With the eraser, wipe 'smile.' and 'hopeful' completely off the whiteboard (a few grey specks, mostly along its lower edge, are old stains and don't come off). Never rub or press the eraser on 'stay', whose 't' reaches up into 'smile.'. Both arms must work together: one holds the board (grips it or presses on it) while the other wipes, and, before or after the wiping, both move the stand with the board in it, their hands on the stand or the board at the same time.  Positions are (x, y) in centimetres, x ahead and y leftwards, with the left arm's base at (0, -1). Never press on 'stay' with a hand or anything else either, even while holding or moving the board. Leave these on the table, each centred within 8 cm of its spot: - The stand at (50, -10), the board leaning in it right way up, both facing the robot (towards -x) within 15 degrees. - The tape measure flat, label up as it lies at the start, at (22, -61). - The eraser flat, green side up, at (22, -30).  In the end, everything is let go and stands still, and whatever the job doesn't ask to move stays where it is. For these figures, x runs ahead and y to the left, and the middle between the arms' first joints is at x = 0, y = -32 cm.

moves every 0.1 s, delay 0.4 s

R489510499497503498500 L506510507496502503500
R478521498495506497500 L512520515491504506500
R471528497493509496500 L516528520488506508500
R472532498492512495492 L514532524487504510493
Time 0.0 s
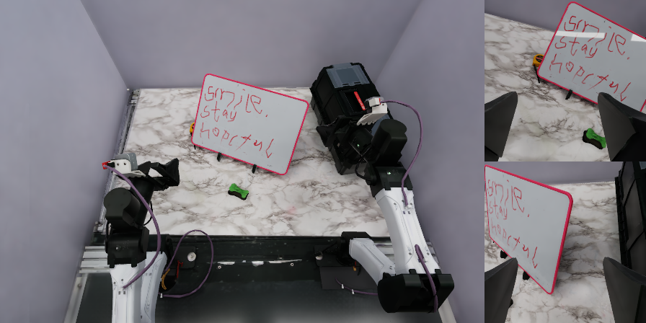C560 R570669372467521592592529526092 L441670345513501599593466488092

R479529501493517494492 L510531525488503511493
R483529503493518494494 L510524523491503511494
R482531503493519494500 L512520524493505511495
R483530503494519495500 L514518525494505511495
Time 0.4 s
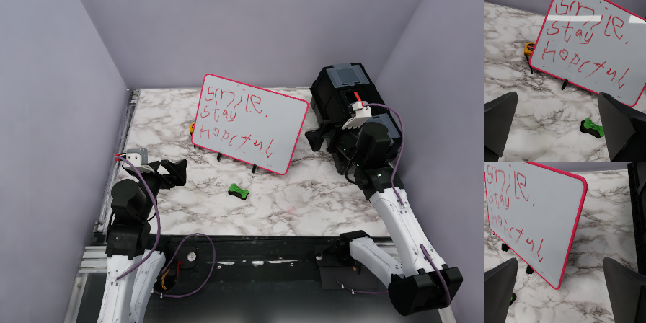C560 R561675371467527591593527526091 L447677348521512597593468484091

R482528502495519495500 L514515525495505510500
R481527502496519495492 L515514526495506510495
R480526502497519496492 L515511527496506509500
R480522503498518497494 L515505528497506508500
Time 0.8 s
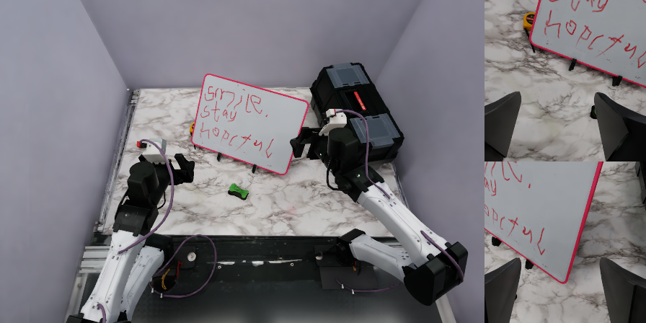C560 R551685370478537590596522515084 L451689354523531592595475484082

R478517504500518497495 L518501530498507508500
R475513505502518498500 L519500532499507508500
R474509505504517498500 L519498532500508507500
R474512504504517498500 L519502533498508507492
